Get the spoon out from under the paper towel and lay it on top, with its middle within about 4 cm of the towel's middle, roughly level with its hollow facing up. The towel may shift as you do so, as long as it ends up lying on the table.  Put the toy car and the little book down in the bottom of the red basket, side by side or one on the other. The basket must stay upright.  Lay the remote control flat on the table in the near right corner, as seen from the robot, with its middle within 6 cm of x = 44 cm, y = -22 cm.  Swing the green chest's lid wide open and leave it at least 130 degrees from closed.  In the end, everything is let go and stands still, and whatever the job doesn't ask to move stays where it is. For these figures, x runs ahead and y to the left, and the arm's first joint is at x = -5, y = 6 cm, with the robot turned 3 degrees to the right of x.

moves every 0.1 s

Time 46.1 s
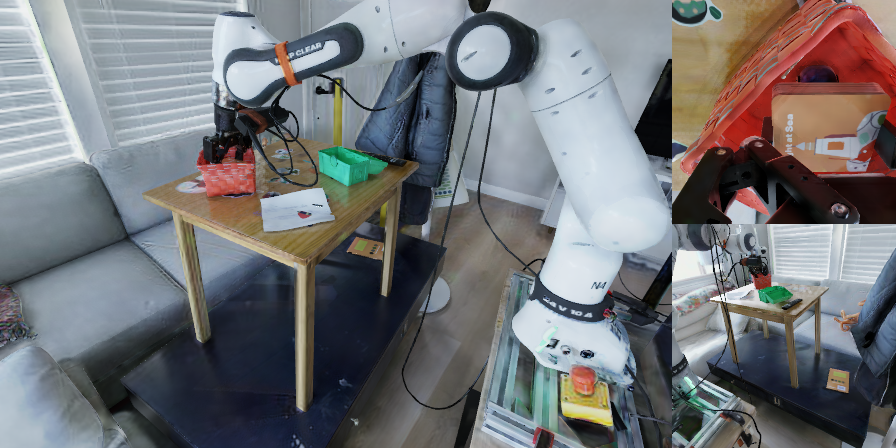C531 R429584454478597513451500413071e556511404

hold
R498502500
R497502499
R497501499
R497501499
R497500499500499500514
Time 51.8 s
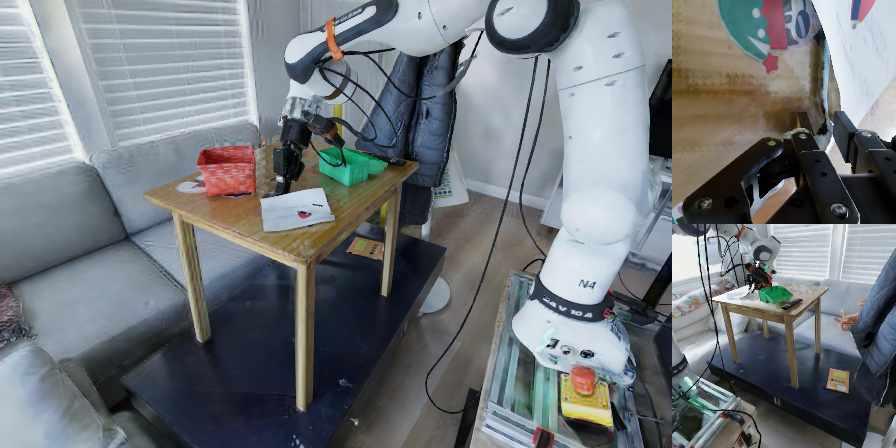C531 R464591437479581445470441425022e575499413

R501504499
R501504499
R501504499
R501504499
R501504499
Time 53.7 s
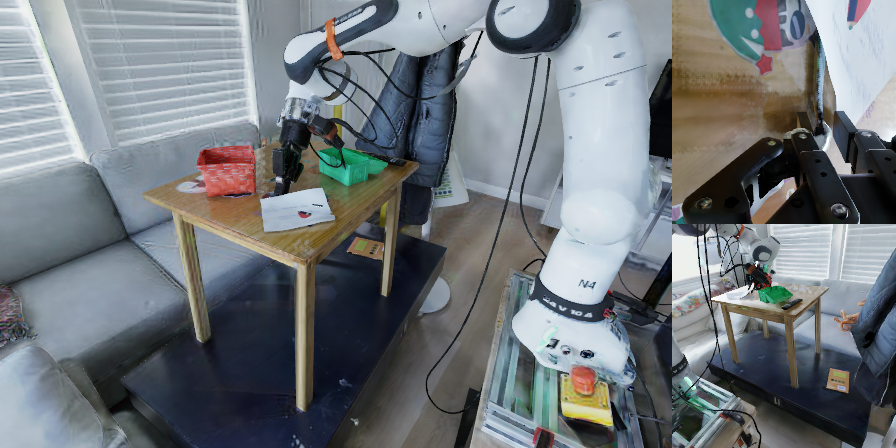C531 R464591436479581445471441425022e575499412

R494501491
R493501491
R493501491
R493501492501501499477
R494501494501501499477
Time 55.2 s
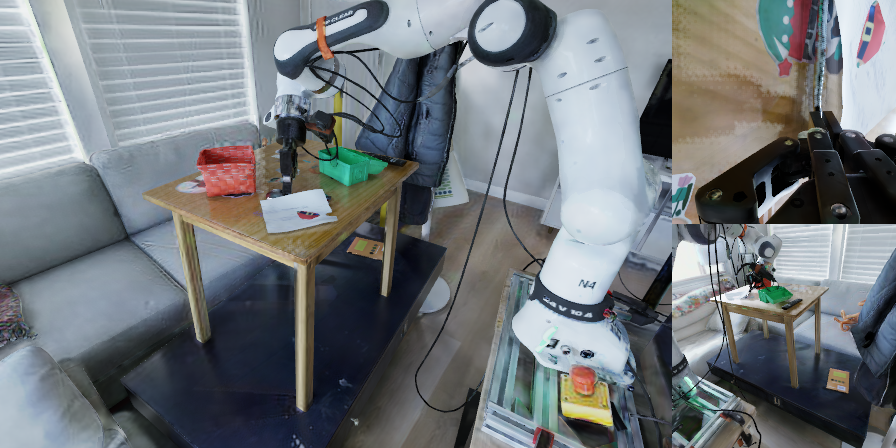C531 R468590437497581442499442419005e570504416

R499489519511483498495
R498484515519490499495
R498478511527495500495
R499472509531497501495
R504471506529500501495
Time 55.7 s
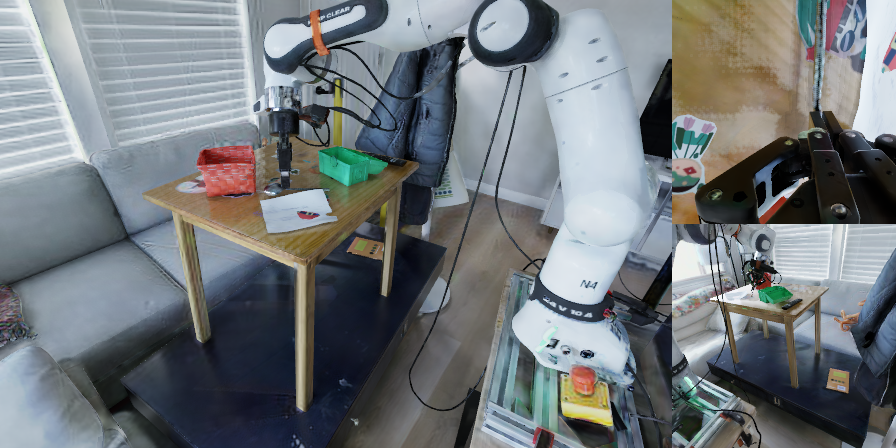C531 R466588441503592461512461409005e569503413

R508472505526502500495
R510479505518503499495
R509486507512503499495
R506492508507504499495
R503494509505504499495
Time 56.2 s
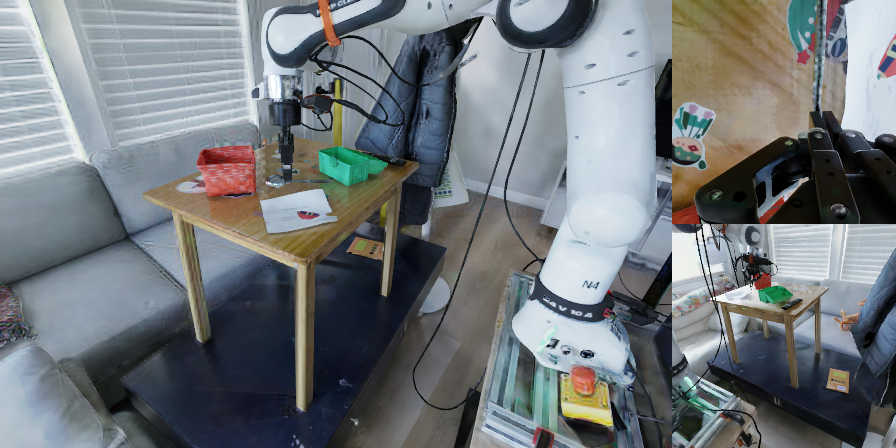C531 R469583440502597476512476404005e574496406

R501494508505503499495
R499492506504503499495
R499492504504503499495
R498493502502502500495
R498495501
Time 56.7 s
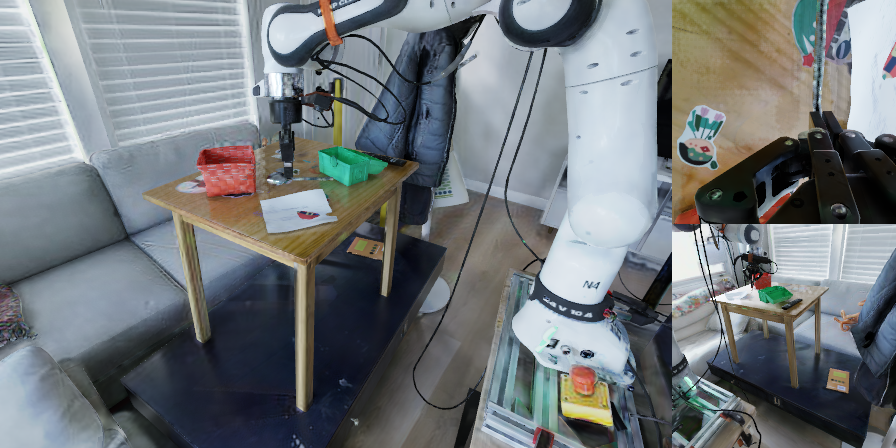C531 R469582442502598479510479403005e575496405

R499498501
hold
R499501501
hold
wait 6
R499501495507499500495
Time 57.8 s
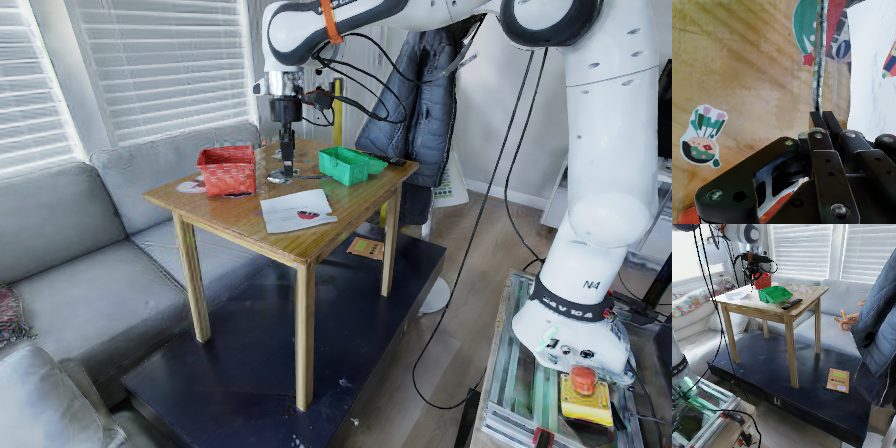C531 R469581442502598480509480402005e575495404

R499500490514499501495
R501499479527499503495
R506497469537499504495
R513495460544499505495
R519493456546499505495
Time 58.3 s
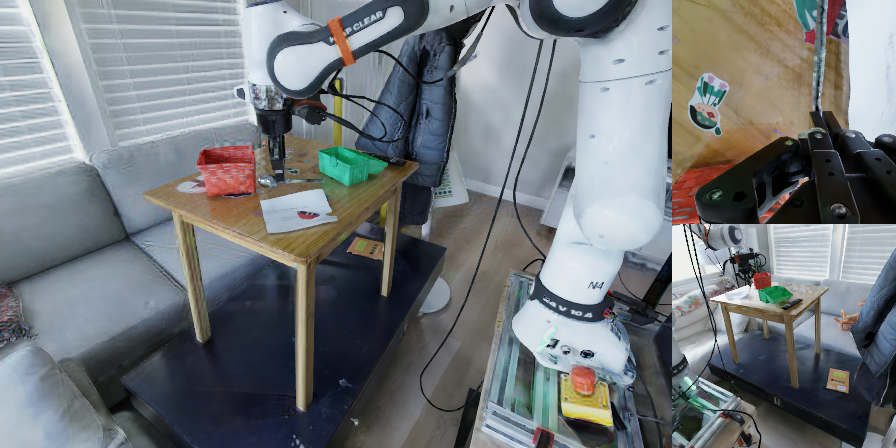C531 R464582435500598519511519402005e578491394

R522496454547499507495
R522500455547499507495
R520505460542498508495
R518507466538498507495
R518511480529500505495
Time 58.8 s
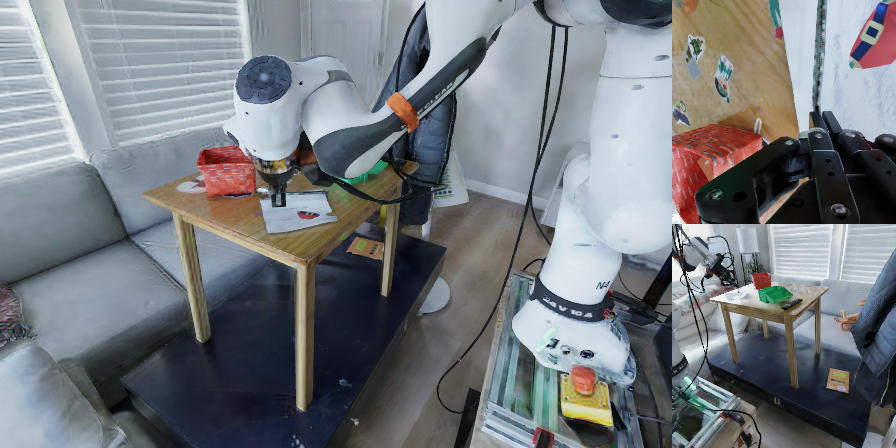C531 R467583418491573568510569428004e582487382

R515514491521501503495
R511515500512501501495
R508514505507502500495
R507509506504502500495
R507504504503501499495
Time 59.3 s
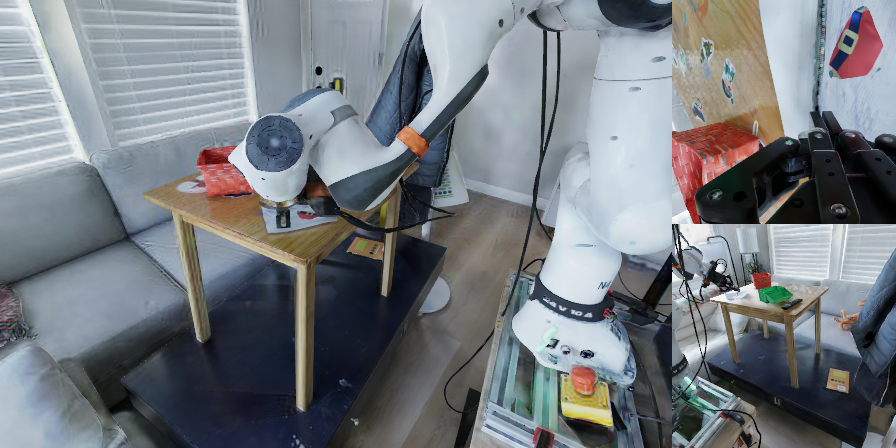C531 R468588416489563577508577437004e580488381

R507500503
R508499503
R508499503
R508499503
R507499502
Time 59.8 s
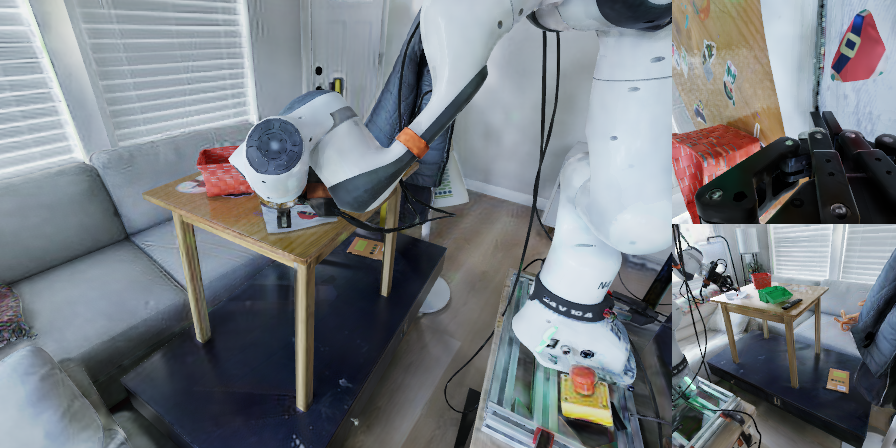C531 R469588417490562578509578438004e579488381

R506500501
R504499500
R503499500
R502498500
R501498501
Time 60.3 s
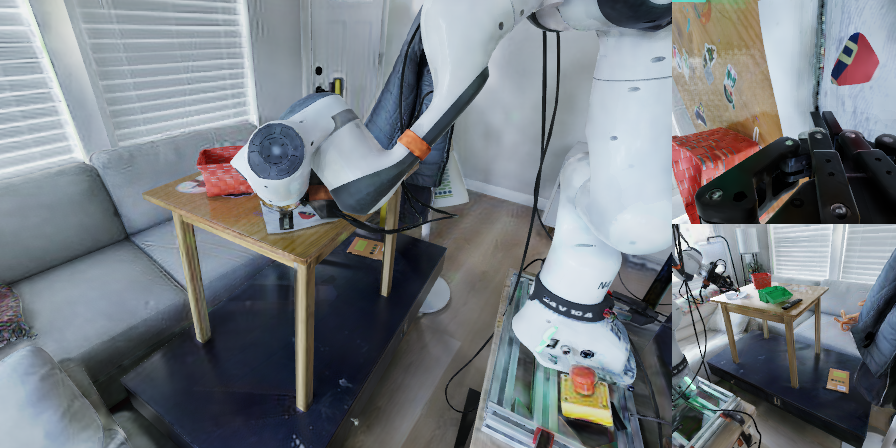C531 R470588417491562578509579439004e580488381

R501498501
R501498501
hold
hold
hold
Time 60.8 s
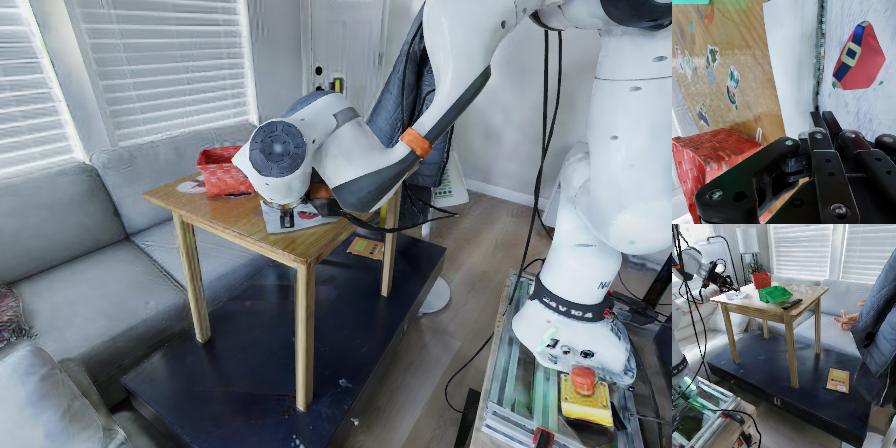C531 R471588417490561578509579439004e580488381

hold
hold
R499500500500500500514
R499500500500500500513
R499498497500500500512
R500497494
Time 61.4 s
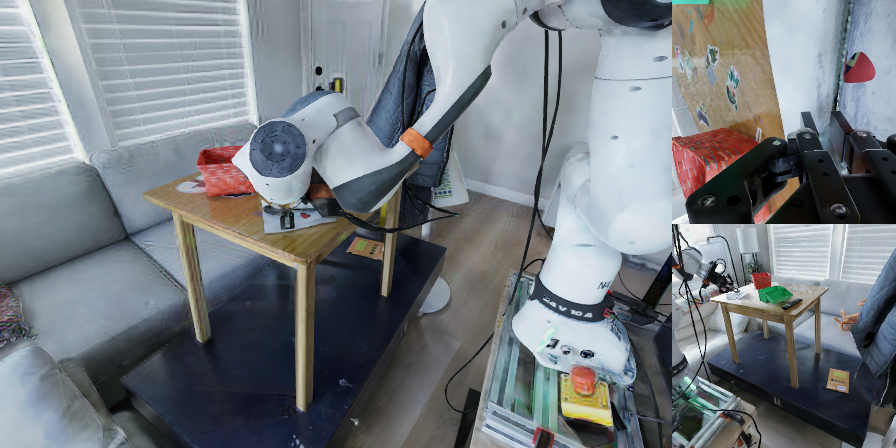C531 R470588417490561578509579439017e581488381

R500489490
R501483487
R498477485492501499532
R494474484485501498532
R487469485475501495529
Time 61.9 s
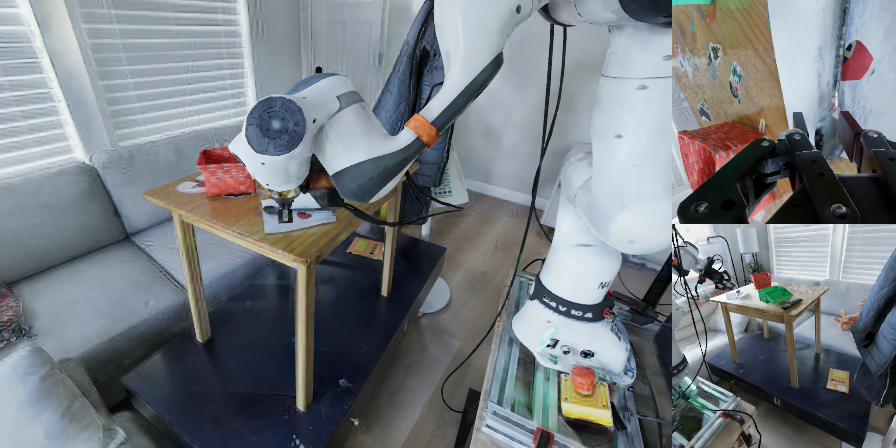C531 R470581413491566574508575434034e584486380

R479467486468500495521
R476472489470499496511
R476480491475498497500
R481492493484497498500
R486501493490497499500
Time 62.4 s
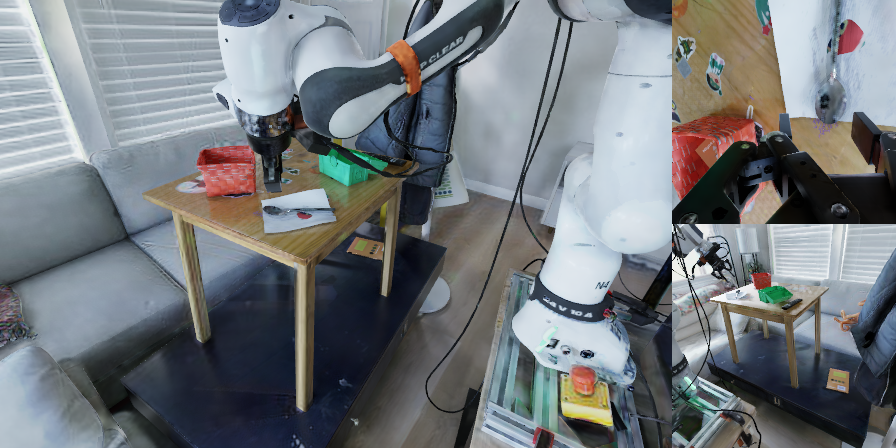C531 R467571411494584554509554417049e587485381

R489506493493497499500
R489507493494498499500
R490507494495498499500
R489506495495498499500
R490505497496498500500
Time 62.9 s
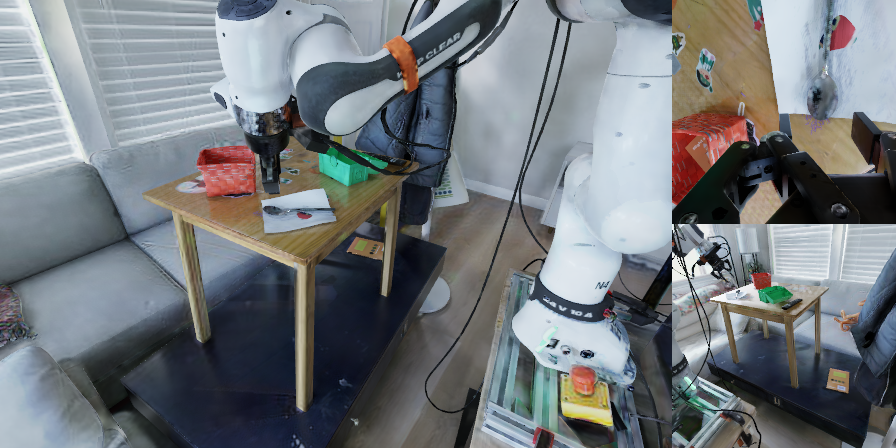C531 R465572409494586551511551415049e586486381

R492504499
R495502500
hold
hold
hold
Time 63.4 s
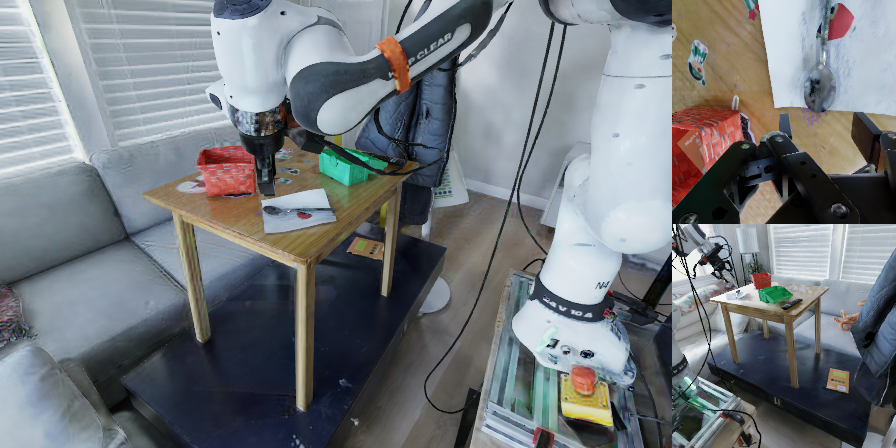C531 R463572409494587549512549414049e584486382

R502499499
R502499499
R502499499
R502499499
R502499500
R502499500
R502499501
R502499501
R502499500
R502499500
R502499500
R502499500
R502500500
R502500500
R502501500
R502501500
R502501500
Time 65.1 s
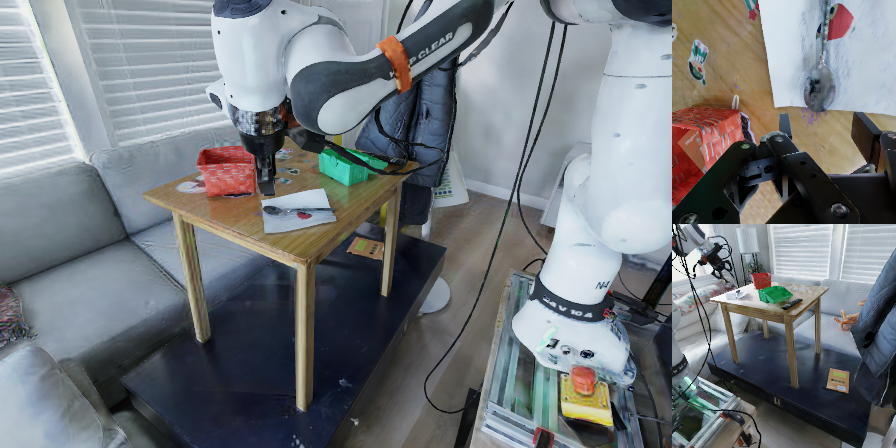C531 R464572409494587549512550414049e585486382

hold
hold
hold
hold
hold
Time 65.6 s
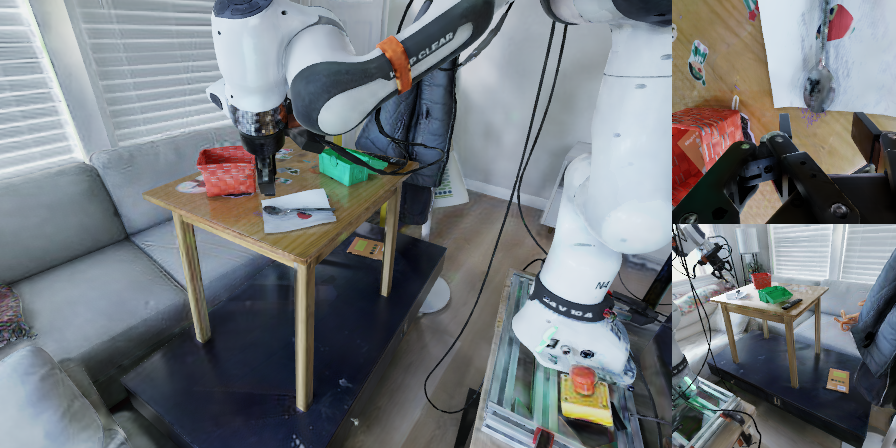C531 R464572409494587549512550414049e585486382

done
